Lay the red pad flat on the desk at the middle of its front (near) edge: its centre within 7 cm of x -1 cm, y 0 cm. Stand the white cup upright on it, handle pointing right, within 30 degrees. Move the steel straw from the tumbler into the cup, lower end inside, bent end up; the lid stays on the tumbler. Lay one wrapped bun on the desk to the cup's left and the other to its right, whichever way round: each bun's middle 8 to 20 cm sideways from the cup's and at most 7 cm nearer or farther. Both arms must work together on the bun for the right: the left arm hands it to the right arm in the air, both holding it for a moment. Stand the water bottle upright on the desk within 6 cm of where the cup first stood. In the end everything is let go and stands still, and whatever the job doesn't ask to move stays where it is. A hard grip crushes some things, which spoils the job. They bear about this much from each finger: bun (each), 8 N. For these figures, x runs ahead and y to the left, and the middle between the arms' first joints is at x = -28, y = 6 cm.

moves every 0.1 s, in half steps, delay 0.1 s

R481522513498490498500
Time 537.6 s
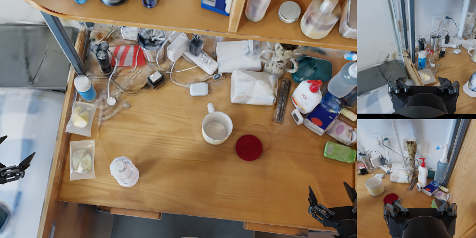C575 R594783284490559580599501512090e588712136 L400782309542558570587497450090e411757183

R463544527496480499500
R439568544492466497500
R425584556489458495500
R415588563491454495500
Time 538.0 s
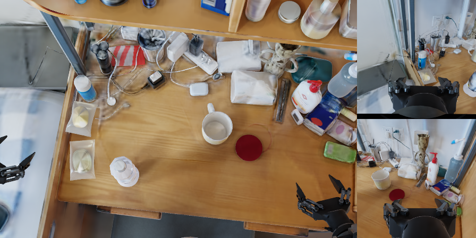C575 R586793289479563575596500528090e600717145 L400782309542558570587497450090e411757183

R417590563491454495500
R419588561491454493500e616528660
R423586562491454493500e590534666
R442566552493462493500
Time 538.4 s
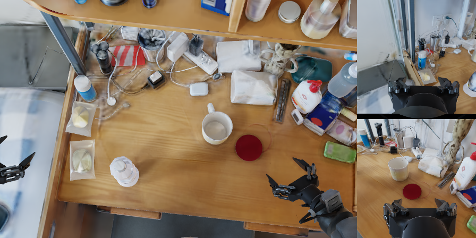C575 R569812300459569560583501556090e622725170 L400782309542558570587497450090e411757183

R464546545495474495500
R482520529500488498500e492542533
R496504515e489526506
R499500504
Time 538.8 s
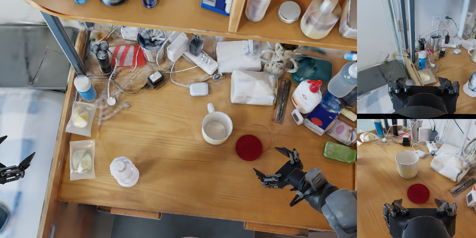C575 R562820307452572551573500568090e627732186 L400782309542558570587497450090e411757183

hold
hold
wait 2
R486524518 L530492516496500499460
R470548536 L561486534493500495460
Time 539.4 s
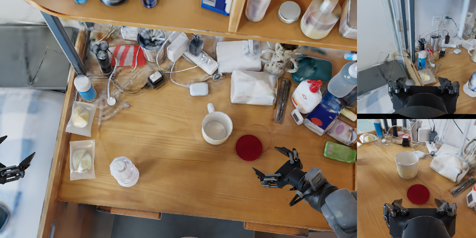C575 R562821307453572551573500568090e625735186 L401782309542558570587496451085e410757184

R459556542e441594524 L604472557491504493460
R459550544e432594521 L622468567487502494475e317346504
R466534537 L636464569489504493486e251262524
R473524526 L650490555475502491495e255252582
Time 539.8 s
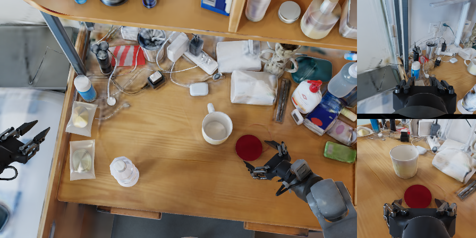C575 R556831314453572551573500568090e616748190 L416774321544557569587492451038e399751190

R487512512500500500478e460538499 L688504548471498492500e307300642
R494506503500498500478e456536488 L703512542471494496500e361362684
R496500503500502502485 L709522523476488505500e403398712
R498502500498502502488 L701522512486482514500e446444735
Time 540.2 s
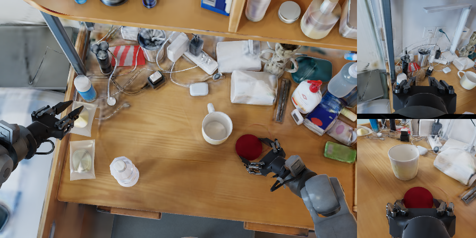C575 R554833317452572551573500569081e609755190 L441771333545561565588484455035e372727206

R498476498498500500488e476516487 L693524497488478520500e524574717
R498452498500500500488e475514481 L688528492491472523500e603666704
R495456505 L703538480493478523500e660704693
R498484500 L726540471495486521500e703700683
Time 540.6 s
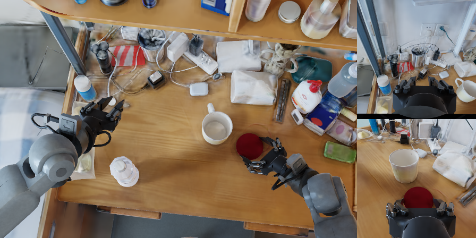C575 R554828317452572551573500568081e606757189 L465776336530567568595487471035e375736233

L724558455494496517500e695654646
Re469520494 L696578444491504511500e664604598
Re463524493 L644594441489506506500
R496498503 L591602454491498505500
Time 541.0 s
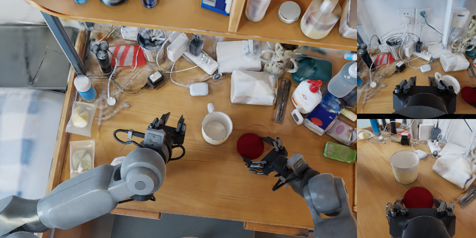C575 R554827317453572551573500568081e604759188 L502789328521572566597494476035e405762254

L575586458492498503500e556522515
L556570464492500503500e537508521
Re473516495 L527532488
Re475516495 L509512495
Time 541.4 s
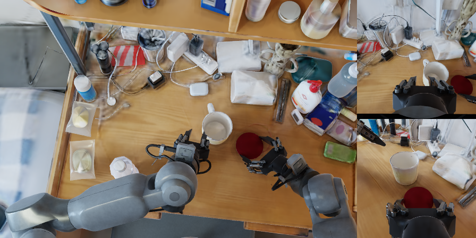C575 R554827317452572551573500568081e602760187 L515804321519576562597495477035e416767257

hold
hold
hold
hold
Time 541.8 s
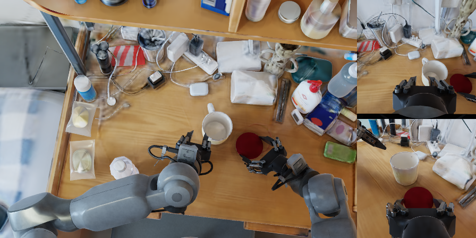C575 R554827317452572551573500568081e599761187 L516804321519576562597495477035e416767257

hold
hold
hold
hold
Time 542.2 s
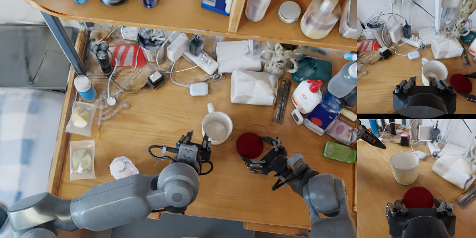C575 R554827317452572551573500568081e599761186 L516804321519576562597495477035e417767257

R477500481500494500490 L507518519
R454502460500488500490 L513538541
R420504430498480500490 L510550547
R404506412498474500490e474496457 L510550545e507488535
R397504409500474502490e464500452 L507546537e505486536
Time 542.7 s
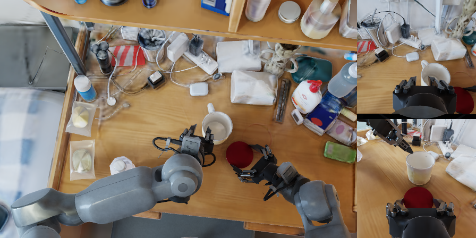C575 R541828305447572544564500577081e598760181 L519812329519576562597494477035e419767260

R398504414501478504490 L504540534
R423508433498482502490 L500526518498500502465
R448512454498486500490e461508477 L501510506500500500465
R475520479500494500490e447518481 L500500500500500500477
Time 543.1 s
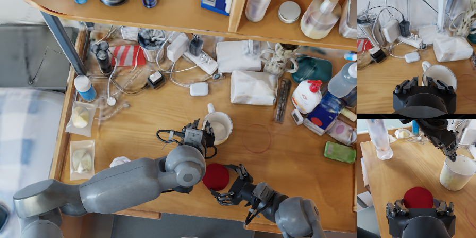C575 R527830291442573536553500585081e593760175 L520817333519576562597495477008e419765265

R485524496 L498502498500500500494e494488519
R498520498500502502514 L498502498500500500493e492488519
R500508500500500500509e483506496 L498502498500500502493
R500500500500500500508e486504498
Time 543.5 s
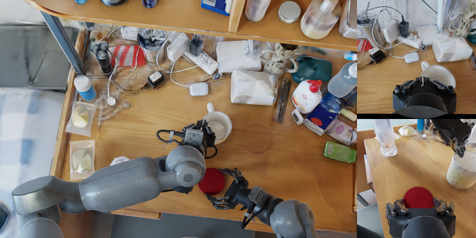C575 R525833291441572537553501585085e587762173 L520817333519576563597495477008e419764266

hold
hold
hold
hold
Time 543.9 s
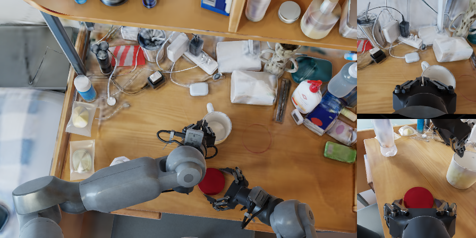C575 R525833291441572537553501585089e586762173 L520817333519576563597495477008e419764266

L500470498
L500438498
Re475508495 L507440505
Re475508495 L509464511
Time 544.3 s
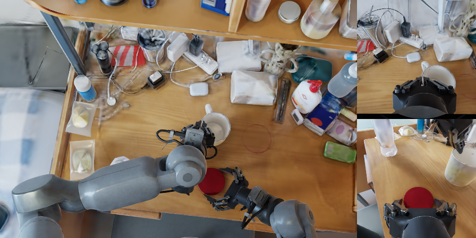C575 R525833291441572537553500585089e585762173 L519812332517577562597496478008e419764267

L504490503
L504490503
L504490503
L504492503
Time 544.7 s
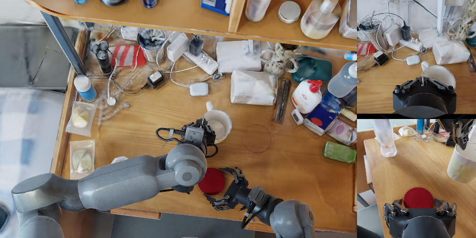C575 R525833291441571537553501585089e583763172 L519810333518576562597496477008e419763268

L503494504
L502496502
L500496502
hold
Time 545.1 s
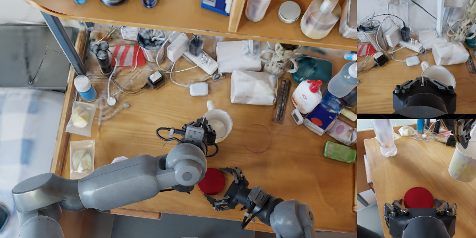C575 R525833291441572537553501585089e583763172 L520810333518576562597495477008e419763268

hold
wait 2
R507474495 L505502491500516500493
R515446490 L508502481500530500493
R536424495504500501500 L508502469500546500493
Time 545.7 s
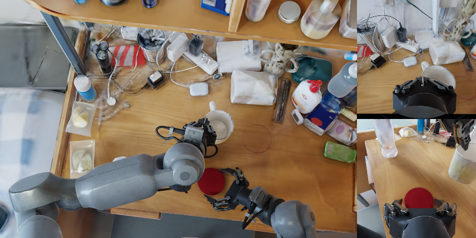C575 R525830290440572537553501585089e583762171 L521809332523576561595495470008e416761269

R552418499505502505500e503482475 L515502460500556500493e425426546
R580416512509506509500e501484478 L511502458500560502493e431414555
R596410528514510514500 L511502460500562502493
R609414528512512517500 L509504461500560502493
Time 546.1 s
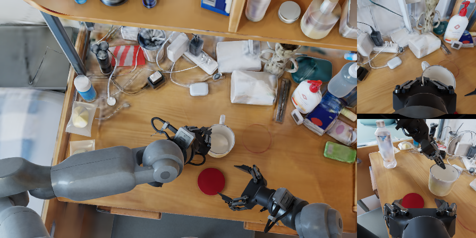C575 R536812291436565541555501584089e585759168 L524809324547576546575494434008e403748276

R611416530512512515500 L507506461500558502493
R609420530512510515500 L505508463501558504493e483420555
R607418530514510514500e549478506 L506510465501558504493e496416561
R588436527511510511500e553472503 L506506471502558502493
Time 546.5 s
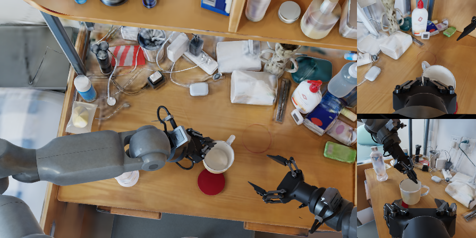C575 R555794297431552551560501580089e588757167 L528809314562576521539494408008e398734285

R569458515505506505500 L506508469502558502493
R533480508 L510508466502560500493
R515494504 L512506466500560500493
Re526478495 L508510471500558502493e553456552
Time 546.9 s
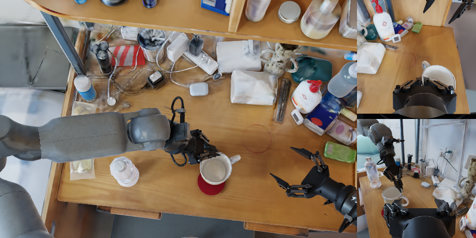C575 R566786299431547556563500578089e594754168 L530810305565576492494495400008e402723295

Re529474492 L512508470502558502493e563464548
R499506496 L509510475502554502493
L507510477500550500494
L504516487500532500494
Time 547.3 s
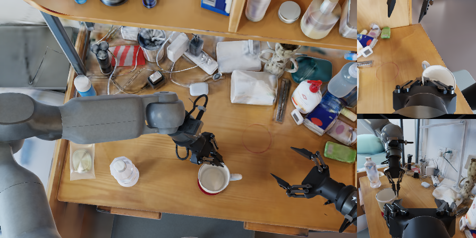C575 R566786299431547556563500578089e597751167 L533810298556576466454495411008e414717304

Re518484496 L503522496500516502494
Re520482495 L499530496500506502494
L502534498e507526495
L498524498498500500521e501522492
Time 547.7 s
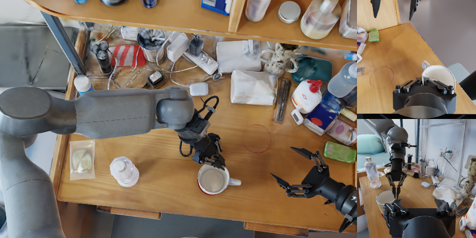C575 R566786299431547556563501578089e599750166 L534814297551577461444495417008e420717306

L502508498498500498521
L502502502500500498517
L500504500500500500505
hold
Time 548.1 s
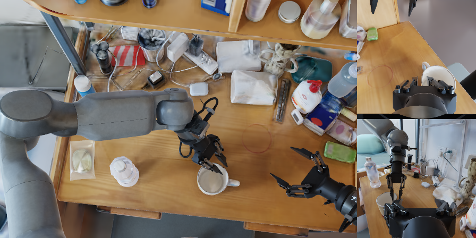C575 R566786299431547556563501578089e599750166 L534816296551576460443495418027e420719306

hold
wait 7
L485476512
L469454524
L446428531500498498540
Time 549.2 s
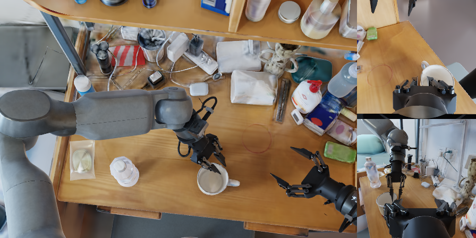C575 R566786299431547556563501578089e599749166 L531814297551576460443494418028e418717305

L431414525500500498540
L413408513502500500540
L406404506502500498531e400462448
L397406501500500498520e399470435
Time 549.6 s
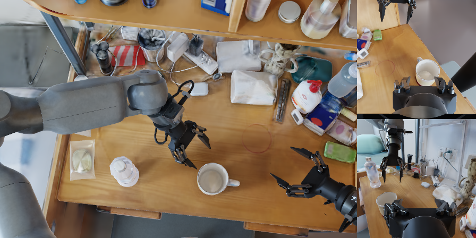C575 R566786299431547556563501578089e599749166 L515798302551576460444495418075e403707300

L398408505500500498510
L398410503
L396410504
L389428496503488496500e411482393
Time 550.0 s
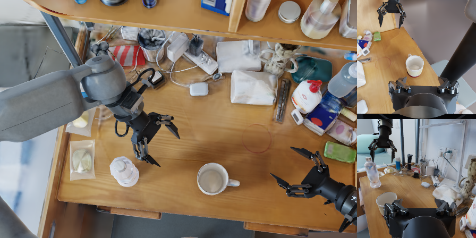C575 R566786299431547556563501578089e599749166 L493781302551576459444494418089e384700285

L384442493503478492500e405492363
L379472482500470488500
L380488479502462486500
L379516482501468490500
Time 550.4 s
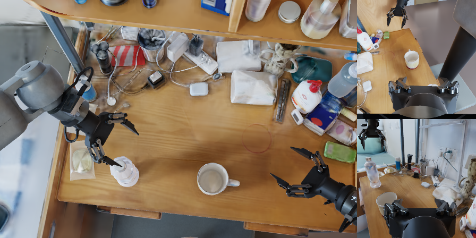C575 R566786299431547556563501578089e599749166 L465772301564572474462500407089e367696257

L383534485499478494500
L409540496498484498500
L430538503498490502500
L466520502
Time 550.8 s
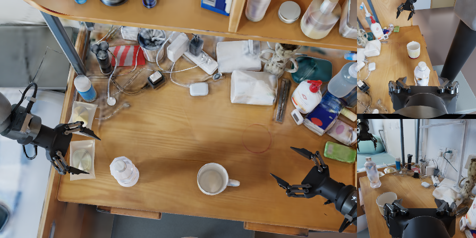C575 R566786299431547556563501578089e599749166 L448778299569570481472500404089e361694239

L486508502
hold
hold
L525530493
L553558487
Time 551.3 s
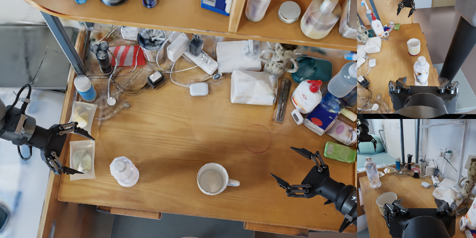C575 R566786299431547556563501578089e599749166 L446781300569570482474501403089e362694239

L579580470
L589588468
L574574468
L553554475
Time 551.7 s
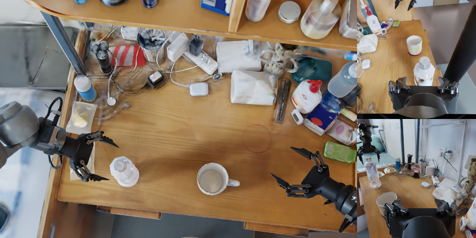C575 R566786299431547556563501578089e599749166 L461796297569570482474501404089e364697249

L525528489498500500461
L507510493498500500461
L498500500500498500471
L498500500500498500490
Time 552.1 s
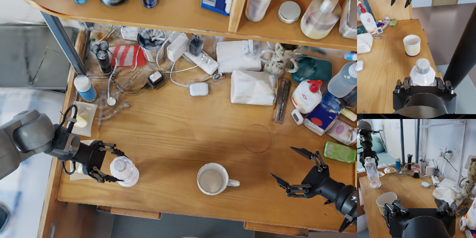C575 R566786299431547556563501578089e599749166 L466801294569570481473500404057e365699254

L498500500500500500495
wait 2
L500500500500500500506
L500470500
L500440500
L505450505
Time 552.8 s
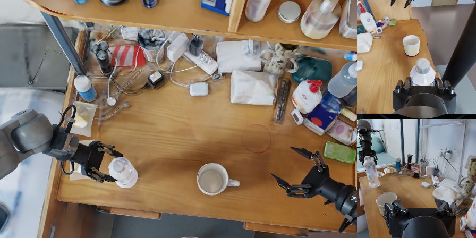C575 R566786299431547556563501578089e599749166 L465798294569570480473499404054e365699252

L507480505
L502496500
hold
hold
L502496502
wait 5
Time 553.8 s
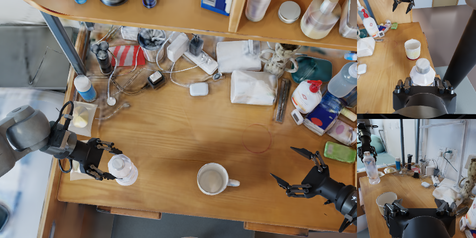C575 R566786299431547556563501578089e599749166 L466794294569570481473500404054e364698251

L528502514500488500500
L554502529500476500500
L588502539500466500500
L607504551500458500500
L617502549500456498500
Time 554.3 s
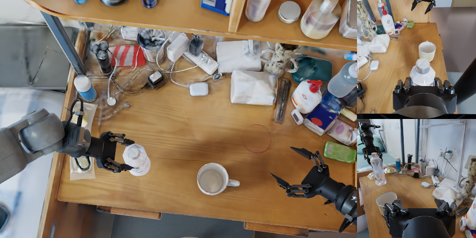C575 R566786299431547556563501578089e599749166 L478794303571571497496501400054e366700256

L615504548500456498500
L615504548500456500500e548570570
L615502549498458500500e562584573
L619500549499456496500
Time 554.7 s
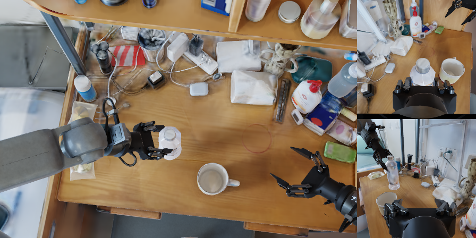C575 R566786299431547556563501578089e599749166 L501795316567571522530501405054e375711270

L616502555500454498500
L607508551498458500500
L604504553500460500500
L569514535500472500500e587540551
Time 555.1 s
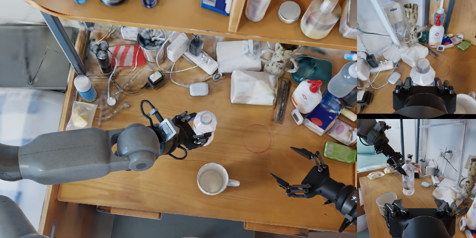C575 R566786299431547556563501578089e599749166 L523795327557570542560500420054e393728285

L541522521500484498500e555506537
L510534517502492502500
L504538503
L500526500500500500536
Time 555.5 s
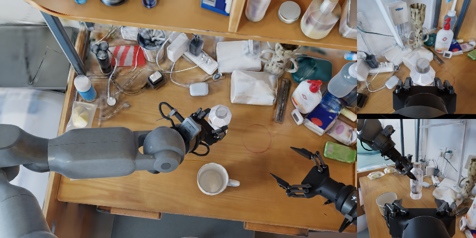C575 R566786299431547556563501578089e599749166 L531799331552570548568500426054e404732291

L502512498498500500536e503492508
L500502502500498500527e503490508
L501502504502498500508
L500504500
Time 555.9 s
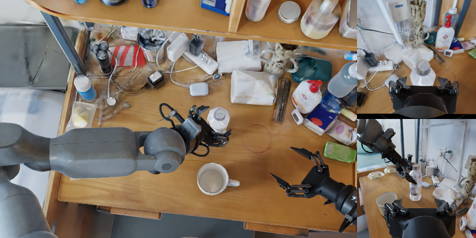C575 R566786299431547556563501578089e599749166 L531801331552570548568500427089e405732292

hold
hold
hold
hold
